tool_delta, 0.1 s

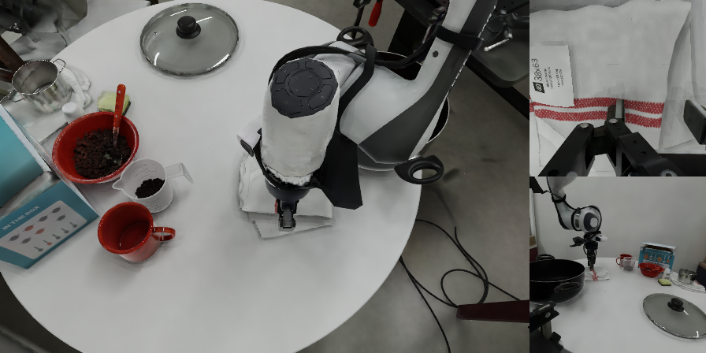R 38 633 255, 0 100 0, -2 0 -100, 59. Camera 661, 0 89 45, 100 0 0

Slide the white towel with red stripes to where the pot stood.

R501497451500500500499
